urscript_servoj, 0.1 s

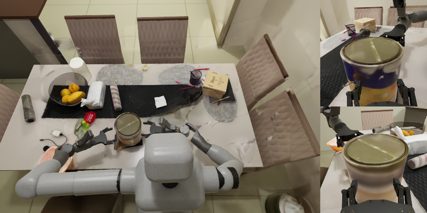R joints 19 31 -52 -101 30 5 31, 331 127 167, 14 98 -12, 99 -14 0, 71. L joints -20 100 73 -95 -83 -49 -60, 295 315 178, 42 -89 -19, -90 -43 -2, 71. Camera -87 35 1220, 48 -1 -88, -2 -100 0
servoj([0.3326, 0.5361, -0.9132, -1.7682, 0.5178, 0.0846, 0.5494]) # right
rq_move(5) # right
servoj([-0.3448, 1.7416, 1.2788, -1.6532, -1.4483, -0.8569, -1.0474]) # left
rq_move(4) # left

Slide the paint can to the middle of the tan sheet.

servoj([0.3753, 0.5313, -0.9209, -1.7866, 0.5106, 0.1881, 0.5458]) # right
rq_move(0) # right
servoj([-0.3488, 1.7559, 1.2482, -1.6797, -1.3757, -0.7690, -0.9610]) # left
rq_move(0) # left
